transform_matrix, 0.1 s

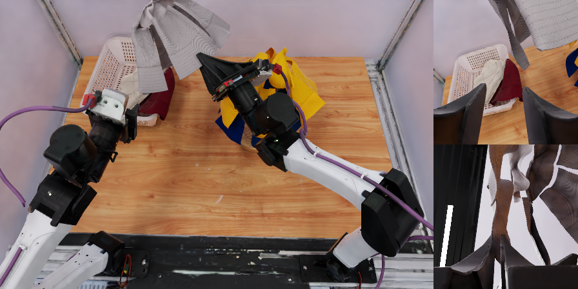R 332 47 456, 71 56 43, 17 46 -87, 7. L 276 221 376, 97 -24 2, -23 -94 -26, 43. Camera -161 -6 962, 50 3 -87, 3 -100 -2
right matrix: 0.683 0.174 0.709 0.332 -0.694 0.457 0.556 0.047 -0.227 -0.872 0.433 0.456; gripper: 0.007
left matrix: -0.080 -0.232 0.970 0.276 -0.247 -0.938 -0.244 0.221 0.966 -0.258 0.018 0.376; gripper: 0.043

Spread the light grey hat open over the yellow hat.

right matrix: 0.683 0.174 0.709 0.332 -0.694 0.458 0.556 0.047 -0.228 -0.872 0.433 0.456; gripper: 0.000
left matrix: -0.290 -0.319 0.902 0.283 -0.099 -0.928 -0.360 0.195 0.952 -0.194 0.238 0.370; gripper: 0.044
